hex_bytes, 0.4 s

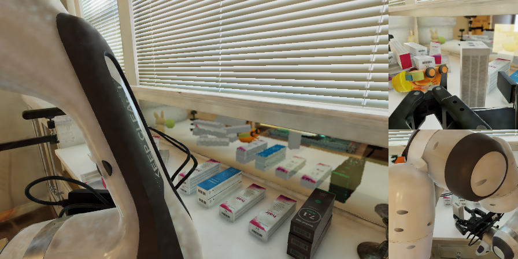R -100 266 425, 2 0 100, 100 -1 -2, 65. Camera 388, -1 28 96, 100 2 0

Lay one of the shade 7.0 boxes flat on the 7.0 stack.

7FC80B8028197FC800001
